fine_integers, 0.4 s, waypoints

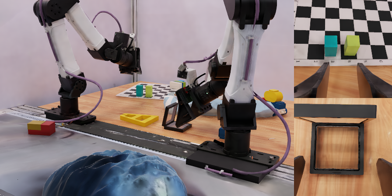R 148 -72 35, -6 82 -57, 100 7 -1, 86. L 364 287 132, 94 21 -26, 25 -96 11, 34. Camera -823 -605 365, 80 56 -23, 58 -82 0
14822,-7156,3495,-15707,-16803,-8206,8612,36390,28724,13162,-24066,-4110,-18782,3359

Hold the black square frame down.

14452,-7524,2026,-15696,-16834,-8113,8646,31713,24093,12671,-26451,-4477,-17456,2318
